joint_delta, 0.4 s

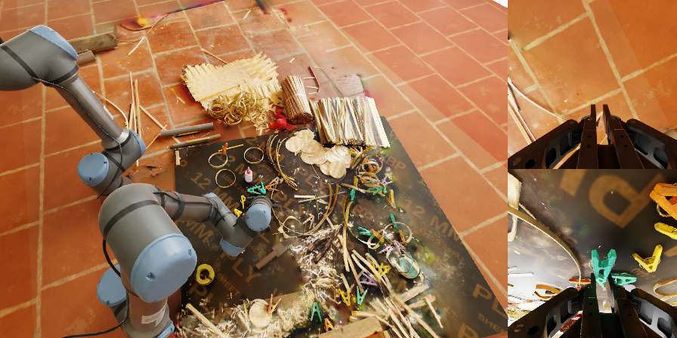R joints -75 -113 -128 0 112 145, 554 -108 43, 33 48 -81, -82 57 0, 17. L joints 30 -105 -80 -85 90 -121, -183 812 278, 0 0 -100, -86 50 0, 12. Camera 311 -507 1051, 23 47 -85, 89 -45 0

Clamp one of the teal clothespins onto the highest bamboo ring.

R495503495501503495484 L500500500500500500499
